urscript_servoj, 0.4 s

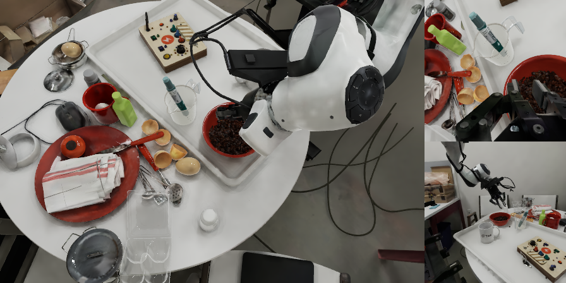R joints 37 59 -17 -79 -25 119 -21, 660 151 137, 6 -62 -78, -88 34 -34, 26. Camera 920 393 684, -31 -34 -89, -75 66 0
servoj([0.6406, 1.0227, -0.3000, -1.3758, -0.4447, 2.0783, -0.3642])
rq_move(178)

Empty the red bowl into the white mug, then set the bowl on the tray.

servoj([0.7308, 0.7323, -0.2869, -1.9250, -0.3773, 2.6458, 0.1238])
rq_move(180)
